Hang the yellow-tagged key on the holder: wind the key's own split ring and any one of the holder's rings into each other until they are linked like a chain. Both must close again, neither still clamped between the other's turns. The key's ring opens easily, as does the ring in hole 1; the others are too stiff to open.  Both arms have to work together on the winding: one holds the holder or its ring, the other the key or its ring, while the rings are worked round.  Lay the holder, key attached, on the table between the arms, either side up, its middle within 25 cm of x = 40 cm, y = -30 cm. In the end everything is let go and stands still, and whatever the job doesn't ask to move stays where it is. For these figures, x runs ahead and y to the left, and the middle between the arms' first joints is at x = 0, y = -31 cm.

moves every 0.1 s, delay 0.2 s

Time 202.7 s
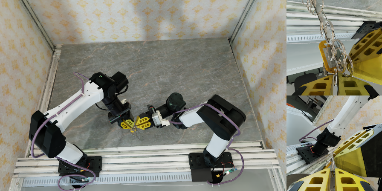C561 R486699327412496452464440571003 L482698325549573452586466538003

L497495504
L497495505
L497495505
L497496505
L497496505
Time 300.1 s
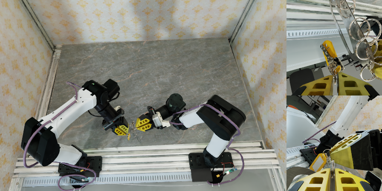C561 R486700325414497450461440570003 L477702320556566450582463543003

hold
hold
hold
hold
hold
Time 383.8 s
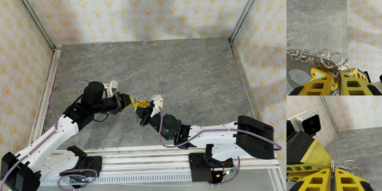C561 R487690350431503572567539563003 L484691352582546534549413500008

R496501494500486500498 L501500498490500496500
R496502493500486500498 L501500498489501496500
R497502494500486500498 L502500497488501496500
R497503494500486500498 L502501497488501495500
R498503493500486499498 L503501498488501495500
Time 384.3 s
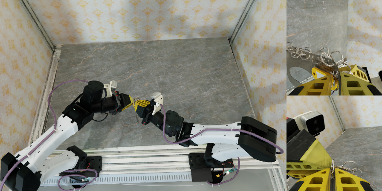C561 R487689351423502564559540570003 L484690351582547533547412506008

R498504493500486499498 L503501498488501495500
R498504493500486499498 L503501498488501495500
R498503493500486500498 L502501498489501495500
R498503493500486500498 L502500498489501494500
R498502493500486500498 L503500498489501494500
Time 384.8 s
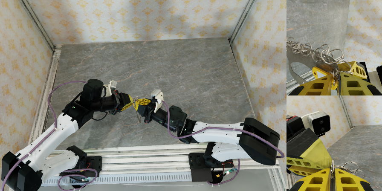C561 R486689351417503555551541576003 L483690351583547530544411514007

R499502493501487500498 L503500498489501494500
R499502493501487500498 L503499499489501494500
R499502493501487500498 L503499499489501493500
R499502493501487500498 L502499499489501493500
R499502494501487500498 L502499500490500493500
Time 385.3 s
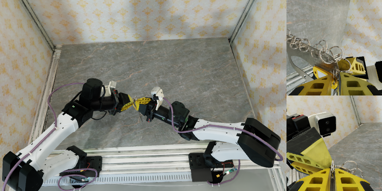C561 R487689351411502545542541581003 L483690350585545526541411521007

R498502494501487500498 L502499501491500493500
R498502495501488500498 L501499502491500493500
R498503496500488500498 L501499503492499493500
R498504500500491499498 L500501505493498494500
R499504504500493499498 L499503506494498495500
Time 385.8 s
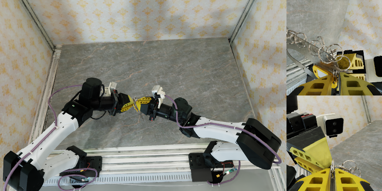C561 R487689350407501536533542585003 L484690349588543521537411528007

R499505507500496499498 L498504507495498496500
R499504507 L498503507497498496500
R498504505 L499503507498498496500
R498504504 L500502506498498497500
R498504504 L500501507499498497500
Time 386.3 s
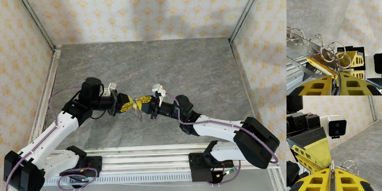C561 R487689351405501531529542586003 L484690349588543520535412532007

R499504504 L499500507499498497500
R499505504 L499501506499498497500
R499504503 L500500505
R499503502 L501499503
L501498501
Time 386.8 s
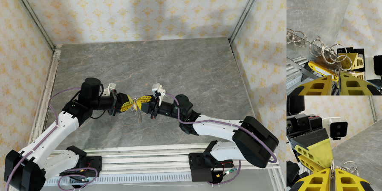C561 R487690352405501531528542586003 L483691350589541521533412535007

hold
hold
hold
hold
hold
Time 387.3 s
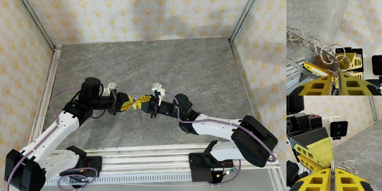C561 R487690352405501531528542586003 L484691351589540521532412534007

hold
hold
hold
hold
hold
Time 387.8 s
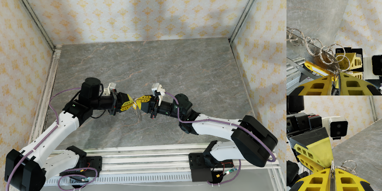C561 R487690352405502530528542586003 L484691351589540521532412534007

hold
hold
hold
hold
hold
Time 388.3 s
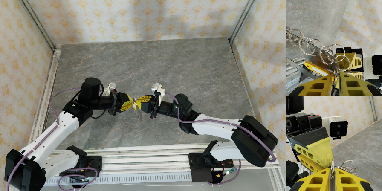C561 R487690352405502530528542586003 L484691351589540521532412534007

hold
hold
hold
hold
hold
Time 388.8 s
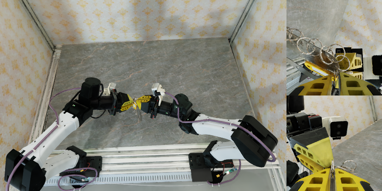C561 R487690352405502530528542586003 L484691351589540521532412534007

hold
hold
hold
hold
hold
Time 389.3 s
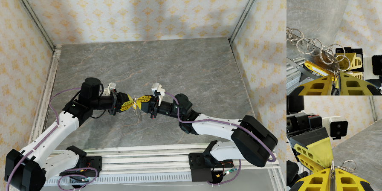C561 R487690352405502530528542587003 L483691351589540521532412534007

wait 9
R500500496500496499498 L502495500500501496500
R499500492500492499498 L503491499499501493500
R499498492500490499498 L503489499499501491500
R499496492500490499498 L503488499499500489500
R499496493501490499498 L503487500499499489500
R500496492501490499498 L503487500499499489500
R500496492501490500498 L503486501499500489500
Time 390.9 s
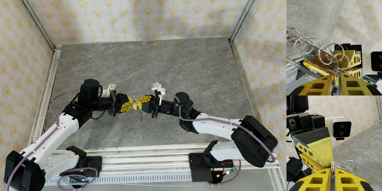C561 R487689351403502523522541588003 L484690349592534520526410535007

R500496493500490500498 L502486501499500489500
R499496493500490500498 L502487501499499490500
R499496492500490499498 L501487501500499490500
R499496492500490499498 L501487501500499490500
R500497492501490499498 L501487501500499490500
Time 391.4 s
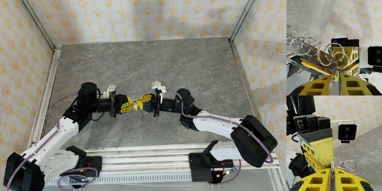C561 R488687350401501514513541590003 L484688348595525519516409537007

R500497492501490499498 L501487501500499490500
R500498492500490499498 L501487501500499489500
R500498494500492499498 L500491501499499491500
R500498496500494499498 L500495501499499494500
R500498498500495500498 L499498501498499496500
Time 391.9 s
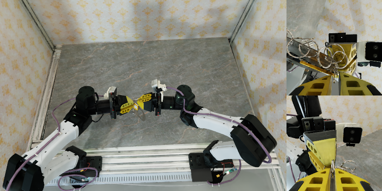C561 R488686349400501505505539592003 L485686347597515518507408538007

R499498499500496500498 L499499501499499497500
L499499502499499498500
R500498500 L500498502
R500497500 L500497502
R500497500 L500497503
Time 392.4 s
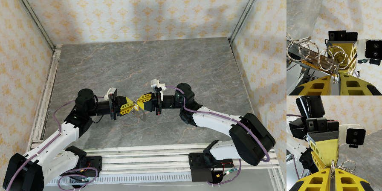C561 R488686348400501501502540592003 L484687346597513518505408538007

R500498500 L500498503
L500498502
L500499502
hold
hold
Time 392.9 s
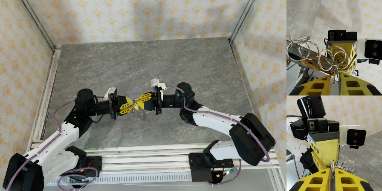C561 R488685348400501501501539592003 L484686346598512518504408538007

hold
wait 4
R501500496500496499498 L501497500501500498500
R501499493500493499498 L501493500502500496500
R501499492500491499498 L502493499502501495500
R501500493500491499498 L502494498502501495500
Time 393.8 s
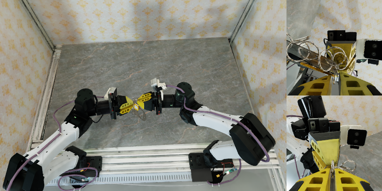C561 R488684348400501498498538592003 L484685347598510519502407537007

R501501494500491499498 L502496497501502496500
R501502494500491499498 L502496496501502496500
R501501494500491499498 L502496495501503496500
R501502494500491498498 L502497495501503496500
R502502495500492498498 L503497495501503496500
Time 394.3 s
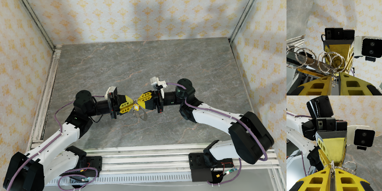C561 R488682346401500489489537592003 L485683346598505519498407536007

R502502496499492498498 L503497494501503496500
R502502500499494498498 L503500494500503497500
R501502503499496499498 L503503494500503498500
R501503503 L502504494499503499500
R501504503 L502504495
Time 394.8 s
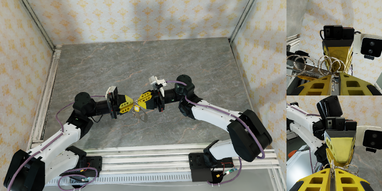C561 R489680345402500479480535591003 L485682346598500518494406534007

R501503502 L502502495
R501503503 L502503495
R500503504 L502503495
R500503504 L502504495
R500503503 L502504496
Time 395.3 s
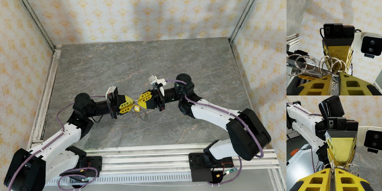C561 R489680345403500477479536591003 L485682346598499518493406534007

R500502502 L502503497
R500501502 L502501498
R500501502 L501500498
R500501502
hold
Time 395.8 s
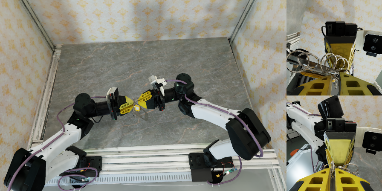C561 R489681345403500477479536591003 L485683345599500516494406535007

hold
hold
hold
hold
hold
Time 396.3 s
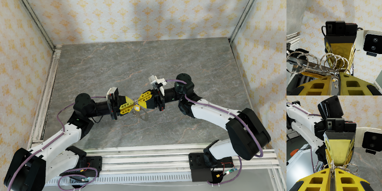C561 R489681345403500477479536591003 L485683345599500516494406535007

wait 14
R500500499500499500498
R500500498501497500498 L501498499501499499500
R500500498501496500498 L501497499
R500499498501496500498 L501497499
R499500499500496500498 L500498498
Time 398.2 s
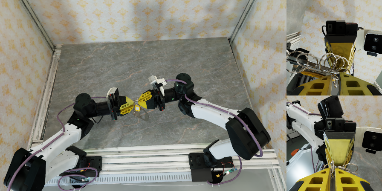C561 R489681345403500476478536590003 L485683345599500516494407535007

R500499498500496500498 L500498499501499498500
R499499498500495500498 L500500500
R499499496500495500498 L500501500
R499499496501496500498
R500499495501496500498 L498500503
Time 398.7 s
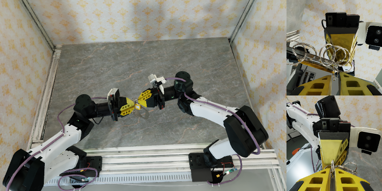C561 R489682347403501475477537590003 L486683343599499514494407535007

R501499494501496500498 L498499505501497499500
R501498494501496501498 L498499505501497499500
R501498494500496501498 L498499506501497499500
R501498495500497501498 L498499506501497499500
R500498496 L498499505501497499500
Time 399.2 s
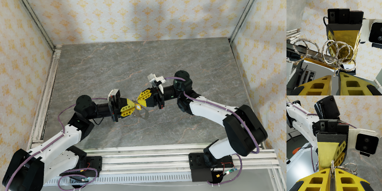C561 R489682347403501474476537590003 L486683342599499514494407536007

R500498497 L498499505501497499500
R500499498 L498500504
L499500504
L499501504
L499501503
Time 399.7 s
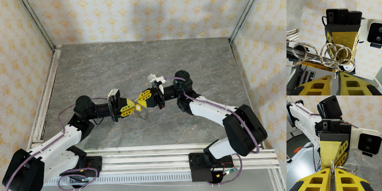C561 R489681346404500472474536590003 L486682342599498514493406534007

L499502503
R500502499 L500502503
R500502499 L500502502
R501502499 L500502502
R501502500 L500502502
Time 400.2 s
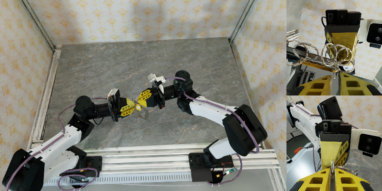C561 R489681347404500473474536590003 L486682343599497515492406534007

R501502499 L500502501
R500502499
R500502499
R500502499
R500502499
R500502499
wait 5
R500500500501500500498 L500496500503501498500
L499492500506501496500
L499491500507501495500
L499491499507501495500
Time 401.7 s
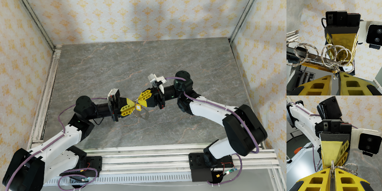C561 R489681347404500473475537590003 L486683343599497515492406533007

R500500499502499500498 L499491500508501495500
L499491499508501494500
L499491498509501494500
L500493497508502495500
L500494497506502496500
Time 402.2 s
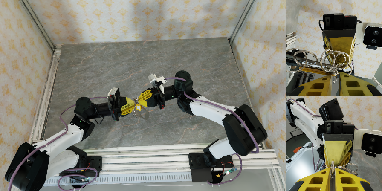C561 R489682346404500472474535590003 L486683345598493516488405530007

R499498501501501500498 L500496498505502497500
R499498501 L500496497504502498500
R499497501 L500495496504502498500
R500496501 L500494495504502498500
R500496501 L500494495504502498500
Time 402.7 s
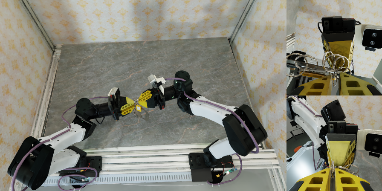C561 R489682346404501472474536590003 L486684346598492517487405529007

R500496502 L500494495504502498500
R500496502 L500493495504502498500
R500496502 L501494495504502499500
R500496502 L501494496503502499500
R500497501 L501495496503502499500
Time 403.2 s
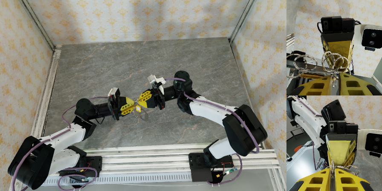C561 R489682346404501472474535590003 L486684346598491516486405528007

R500497501 L501496496502502500500
L501497497
L501498498
L500498498
L500498499
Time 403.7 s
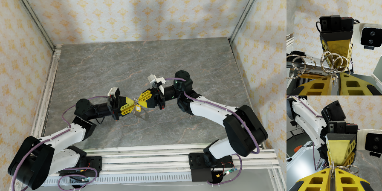C561 R489681346404501472474535590003 L486683345598490516486405527007

L500498499
hold
hold
hold
hold
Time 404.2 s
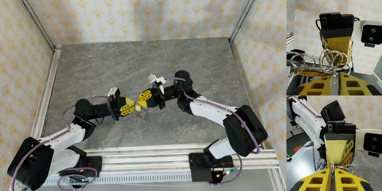C561 R489681346404501472474535590003 L486683345598490515486405527007

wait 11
L501500500
hold
hold
hold
hold
hold
L501500501
L502500501
L502500501
L502500501
L502501501
L502501501
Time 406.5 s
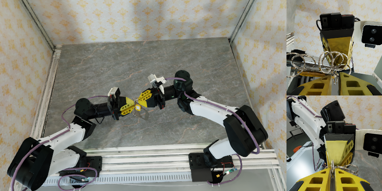C561 R489681346404501472474535590003 L486683345598490515487404526007

hold
hold
hold
hold
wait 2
R499501498
